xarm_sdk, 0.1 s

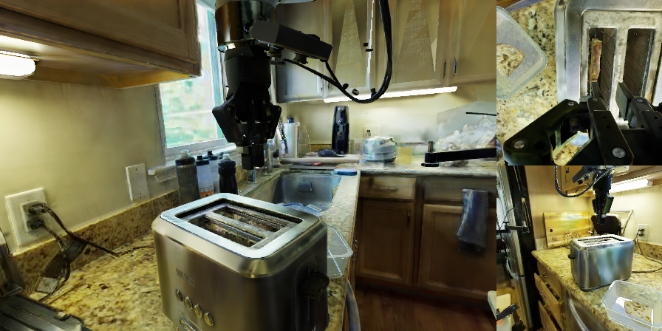R 519 58 285, 0 1 -100, 20 98 1, 22. Camera 315 396 350, 52 -83 -18, -85 -52 -6
arm.set_servo_cartesian([519.0, 58.2, 284.8, 179.7, 0.1, 168.7])
arm.set_gripper_position(210)

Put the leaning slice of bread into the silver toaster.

finish()
